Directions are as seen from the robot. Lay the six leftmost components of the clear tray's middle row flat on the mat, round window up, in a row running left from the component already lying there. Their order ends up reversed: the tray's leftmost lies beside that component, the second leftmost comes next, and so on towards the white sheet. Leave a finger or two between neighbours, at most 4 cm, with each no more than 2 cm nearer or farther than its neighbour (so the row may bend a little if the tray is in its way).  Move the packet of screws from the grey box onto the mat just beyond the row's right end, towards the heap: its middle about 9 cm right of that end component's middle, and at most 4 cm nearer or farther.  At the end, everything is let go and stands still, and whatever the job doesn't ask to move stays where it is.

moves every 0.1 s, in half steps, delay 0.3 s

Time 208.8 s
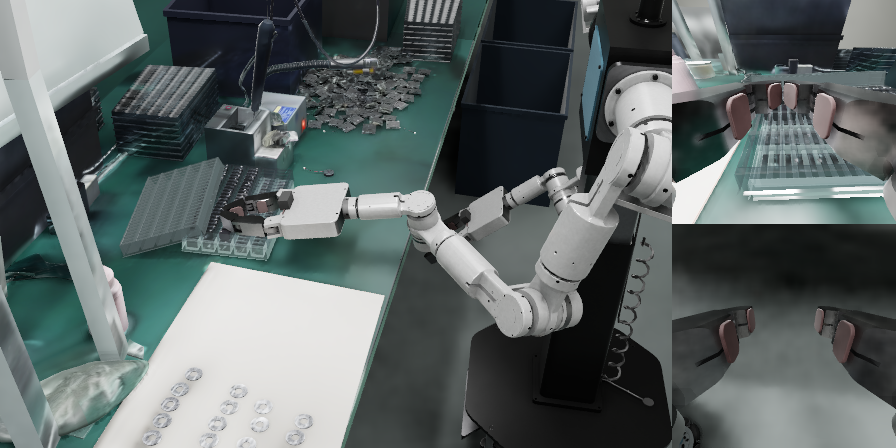C536 R577900771427567515520499598101e710772723 L439776634404521518519503598016e588769545 E500528

hold
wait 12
L502492510500500492540
L502484518499500486540
L501478524501500485513
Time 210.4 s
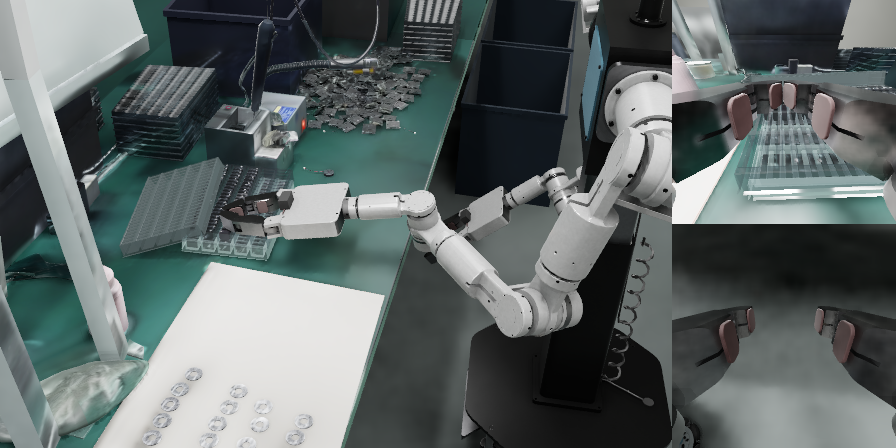C536 R577900771427567515520499598101e710772723 L439776634404521518519503598016e587769547 E500528

L500480522501500485500
L499486527501500485522
L500492529501498485522
L500492529502498487505
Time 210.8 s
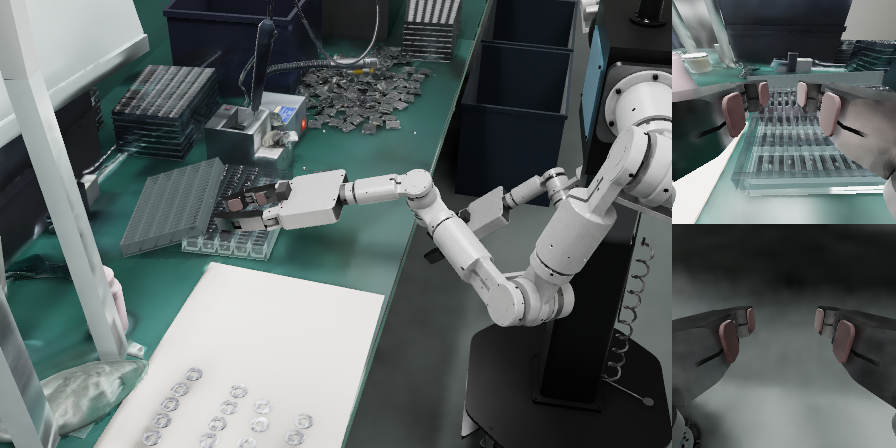C536 R576900771427567515520499598101e710772723 L439773638407533517519501598063e583765553 E500528

L499492527500500490500
L498494521500500490500
L500498520502500489521e470470514
L500498518500498492522e469470508
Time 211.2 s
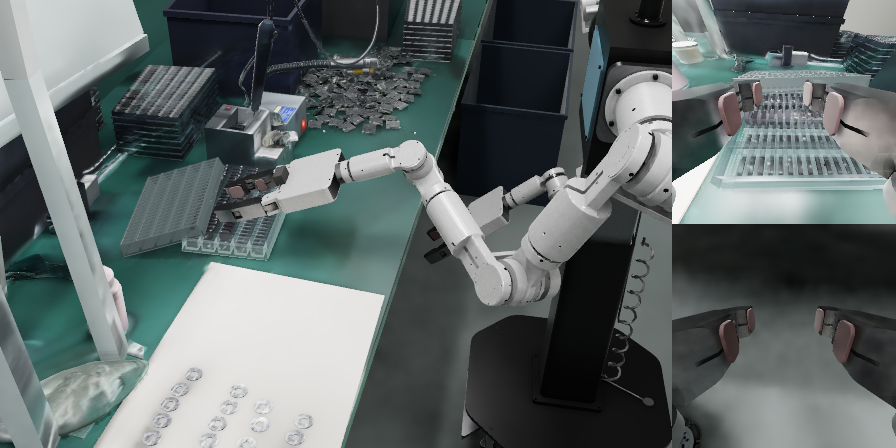C536 R576900771427567515520499598101e710772723 L439772643410540517518499598074e578761560 E500528

L497496517501498494505
L498498513501500494500
L500498512501500494500
L500500510501498494500
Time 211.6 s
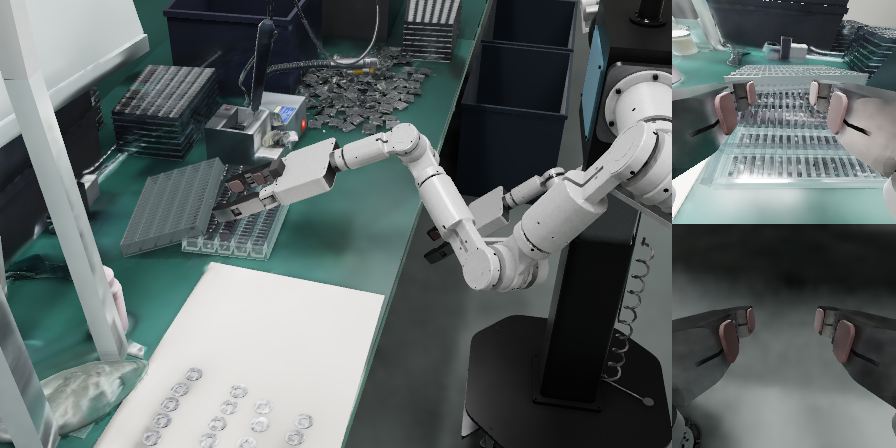C536 R576900771427567515520499598101e710772723 L439772647413546516517498598093e574755564 E500528

L500500510e478476502
L500498510499500496500e476476494
L500498508499500496500
L499498506
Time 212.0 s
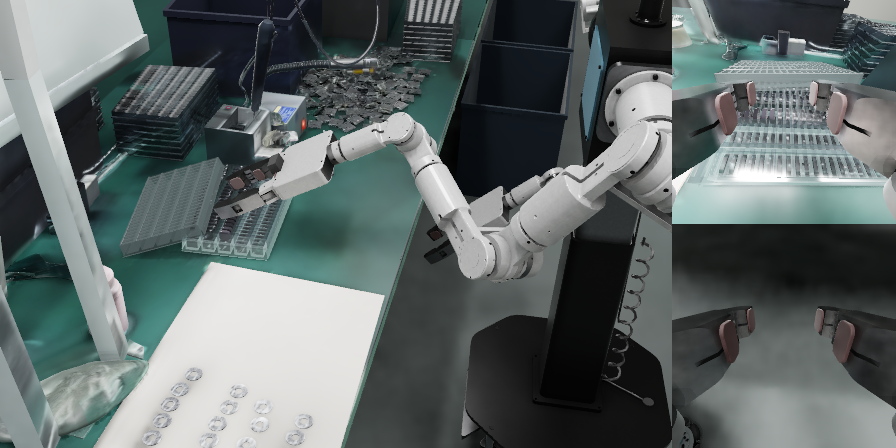C536 R576900771427567515520499598101e710772723 L440772650415550517517495599094e571752567 E500528

L501500506499500496510
L501502506501500496509e487486498
L501500506e489488494
L501502504
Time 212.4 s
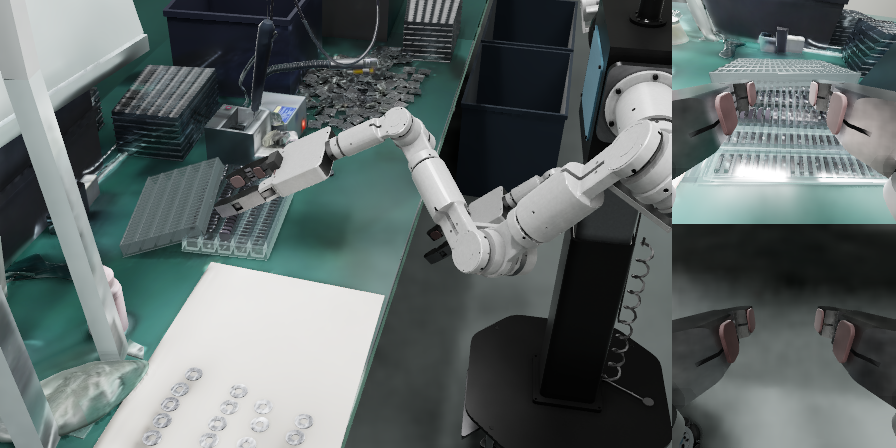C536 R576900771427567515520499598101e710772723 L440773651417553516516496599099e569749567 E500528

L501502504500500498500
L501502504
L499500504500498498500
L501502504
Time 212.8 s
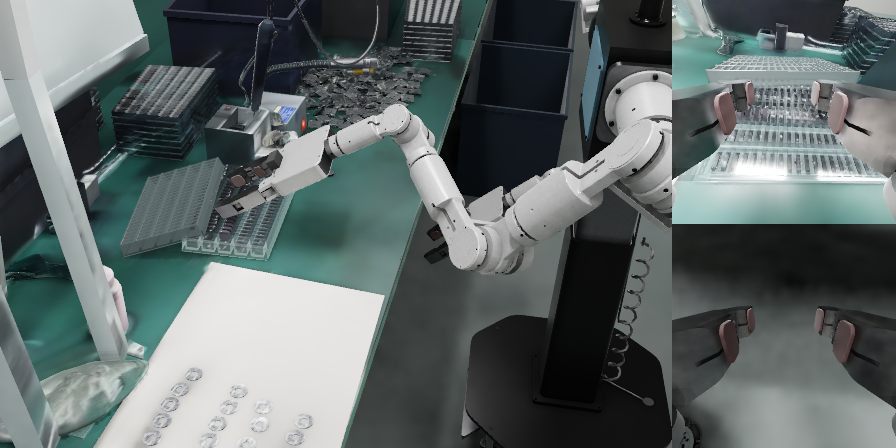C536 R576900771427567515520499598101e710772723 L440773652417554516516495599102e567747568 E500528

L501500506502500498500
L501502504e491490496
L501502504e489488498
L501502504500500498500
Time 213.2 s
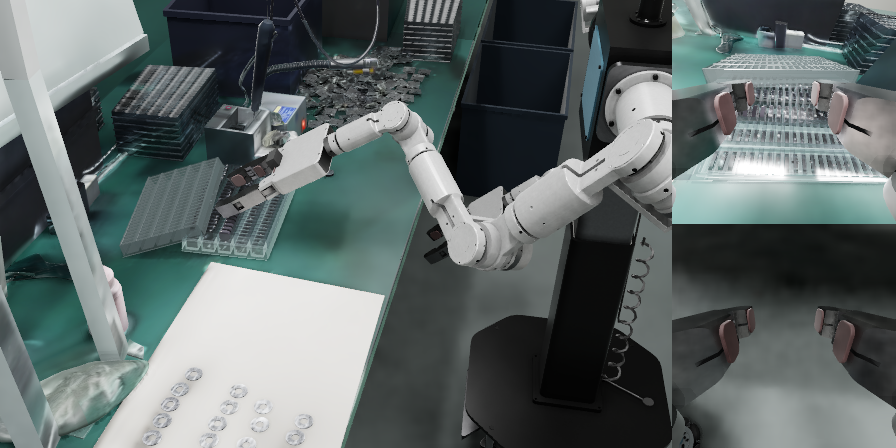C536 R576900771427567515520499598101e710772723 L440774653418555516516495599102e567746569 E500528

hold
hold
hold
hold
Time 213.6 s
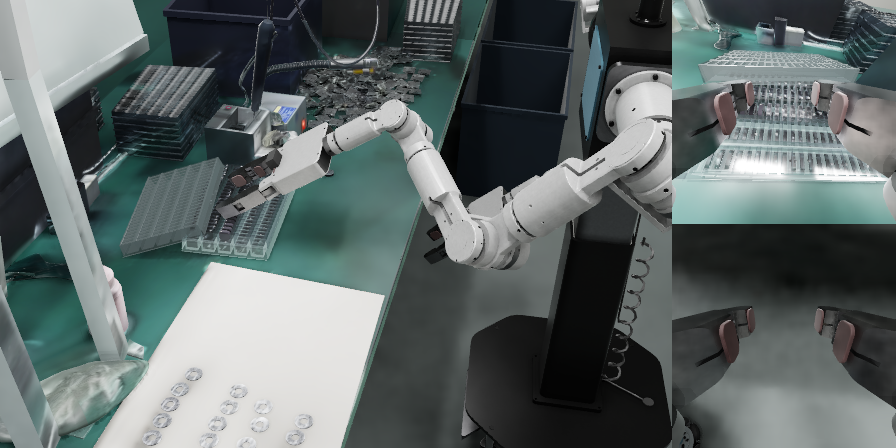C536 R576900771427567515520499598101e710772723 L440774654419556516515494599102e565745569 E500528

hold
hold
hold
hold
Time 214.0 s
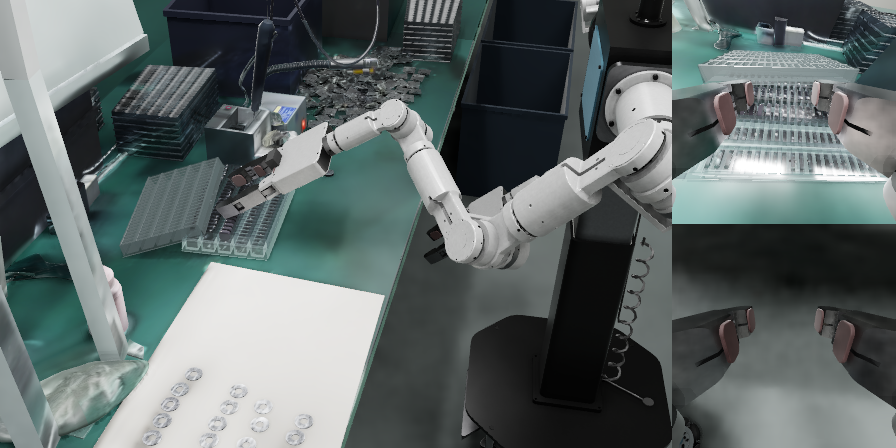C536 R576900771427567515520499598101e710772723 L440774654419556516515494599102e565745569 E500528

hold
hold
hold
hold
